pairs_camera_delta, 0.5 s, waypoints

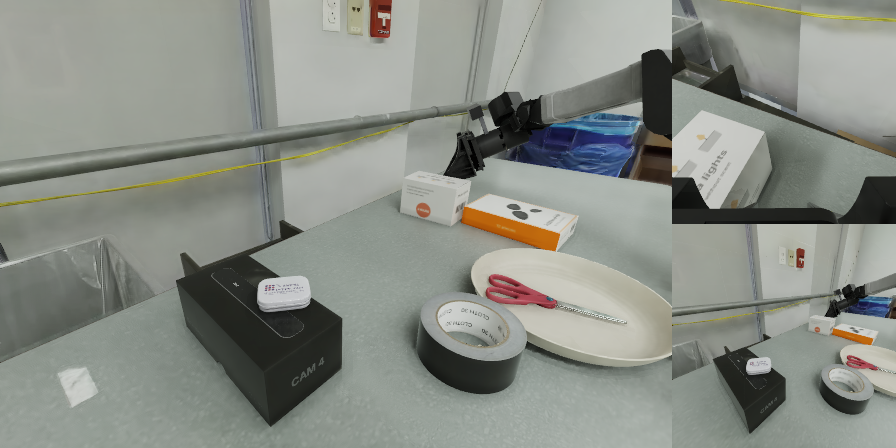R 288 -117 846, -86 32 41, 28 -37 88, 43. Camera 317, 0 -91 -42

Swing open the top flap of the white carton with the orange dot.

position x=-2 y=+3 z=-2 rotation rx=-0.3 ry=+0.1 rz=-0.1 grip=+1
